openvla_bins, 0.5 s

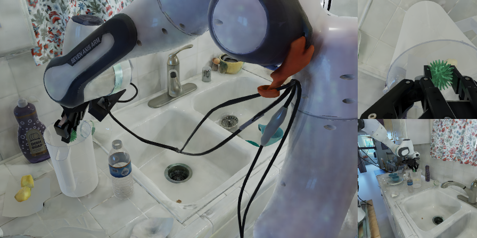R -299 43 903, -31 73 61, -25 56 -79, 30. Camera 764, 0 -81 -59

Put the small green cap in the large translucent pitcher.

127 132 131 128 128 127 133
